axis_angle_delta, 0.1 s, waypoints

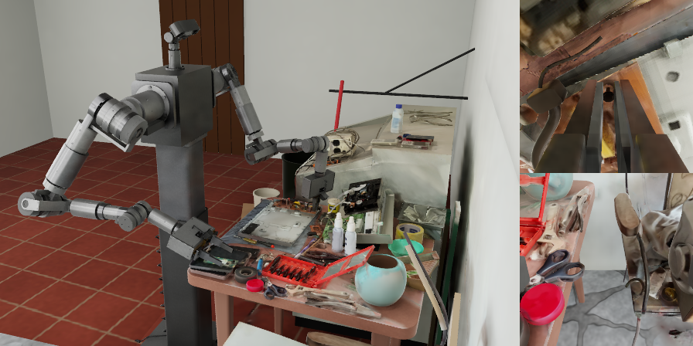R 370 -429 149, 93 -1 -37, -1 -100 1, 80. L 491 258 38, -9 5 -99, -47 -88 0, 5. Camera 938 -1680 917, -32 88 -34, 94 34 0

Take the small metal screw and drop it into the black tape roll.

right position: 0.0 0.0 0.0
left position: 0.0 -0.2 2.5; rotation: -0.14 -0.05 0.99 3.5; gripper: 0.0
